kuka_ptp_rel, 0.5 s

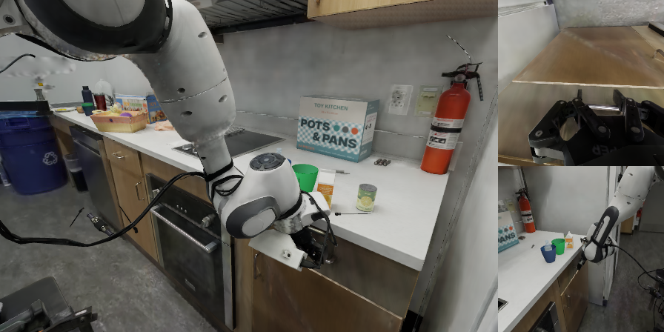R joints -9 46 -2 -114 16 186 -26, 662 -166 63, 40 -13 -91, 6 99 -12, 58. Camera 162 -385 537, 71 61 -37, 65 -76 0

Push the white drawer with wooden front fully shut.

PTP_REL {A1 1.08, A2 -7.66, A3 -0.37, A4 -10.01, A5 7.18, A6 1.49, A7 2.79}
GRIP(64.1)
